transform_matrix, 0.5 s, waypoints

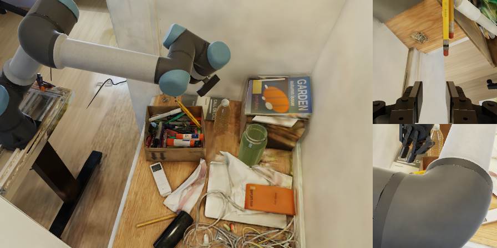R 618 250 212, -51 24 -83, -42 -91 0, 23. Camera 827 -490 1054, -13 55 -82, 97 23 0
matrix: 0.748 -0.423 -0.512 0.618 -0.350 -0.906 0.239 0.250 -0.564 0.001 -0.825 0.212; gripper: 0.023

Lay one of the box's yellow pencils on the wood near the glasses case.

matrix: 0.758 -0.395 -0.519 0.612 -0.326 -0.919 0.223 0.238 -0.565 0.000 -0.825 0.158
